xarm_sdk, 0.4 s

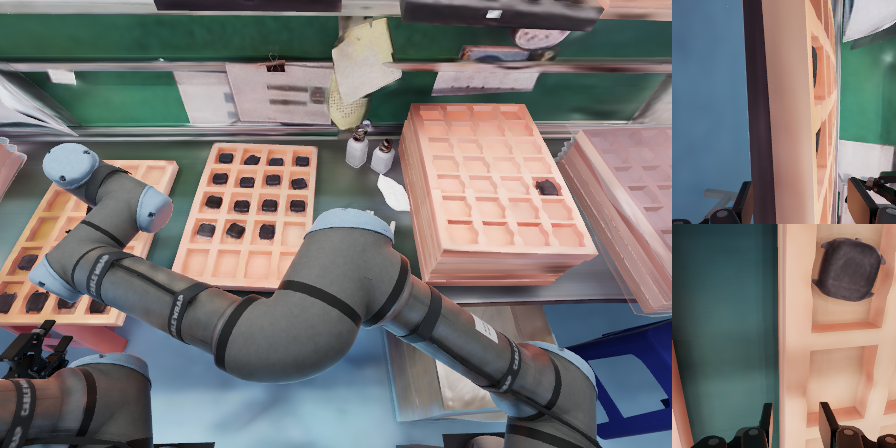R 550 469 76, 26 16 -95, 3 98 17, 36. L 296 602 23, 97 -4 -25, 25 0 97, 66. Camera 83 1 774, 54 -3 -84, -3 -100 2
right.set_servo_cartesian([550.0, 469.0, 75.6, 169.7, 14.7, 175.5])
right.set_gripper_position(346)
left.set_servo_cartesian([296.2, 601.6, 23.3, 104.4, 0.7, 87.8])
left.set_gripper_position(643)

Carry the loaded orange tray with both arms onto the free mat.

right.set_servo_cartesian([546.9, 467.6, 83.5, 169.8, 14.7, 175.6])
right.set_gripper_position(345)
left.set_servo_cartesian([288.1, 602.9, 25.5, 104.5, 0.4, 87.7])
